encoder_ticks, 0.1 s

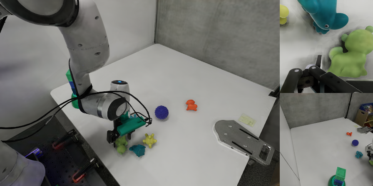R joints 1 41 -8 -138 -25 165 -61, 378 -69 20, -22 -18 -96, -97 17 19, 88. Camera 177 -394 723, 52 51 -68, 70 -72 0
2061,2516,1959,477,1765,3924,1351,88

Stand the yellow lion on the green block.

2058,2513,1961,473,1766,3923,1348,88
